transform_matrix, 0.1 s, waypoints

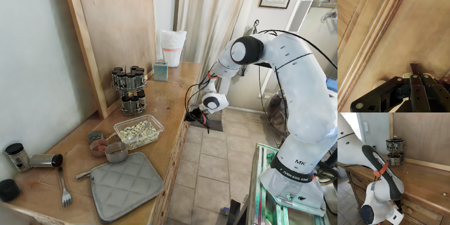R 575 -313 -167, 74 18 -65, 43 62 66, 0. Camera 234 599 505, 38 -76 -53, -88 -47 5
matrix: -0.521 0.432 0.736 0.575 0.765 0.618 0.179 -0.313 -0.378 0.657 -0.653 -0.167; gripper: 0.000

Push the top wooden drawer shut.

matrix: -0.515 0.428 0.743 0.587 0.769 0.613 0.180 -0.316 -0.378 0.664 -0.645 -0.170
